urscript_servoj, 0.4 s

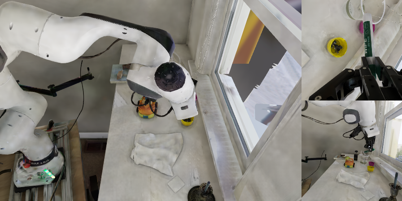R joints -27 -2 5 -115 45 124 11, 615 -116 185, 45 44 -77, 66 41 63, 18. Camera 300 -603 742, 22 67 -71, 95 -32 0
servoj([-0.4712, -0.0302, 0.0854, -2.0074, 0.7836, 2.1580, 0.1953])
rq_move(204)

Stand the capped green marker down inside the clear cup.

servoj([-0.3361, -0.1647, 0.1582, -2.1036, 0.8175, 2.3546, -0.6963])
rq_move(255)
